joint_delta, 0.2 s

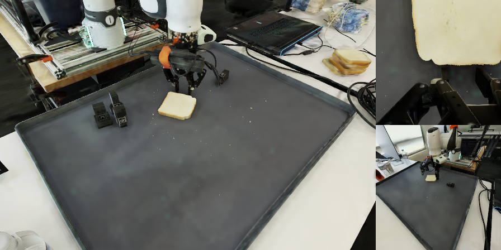R joints -5 18 7 -146 -8 164 -111, 443 28 5, 0 0 -100, -86 -51 0, 41. Camera 893 -380 466, -50 48 -72, 67 74 3

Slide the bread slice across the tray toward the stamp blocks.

R490508499509502499485499
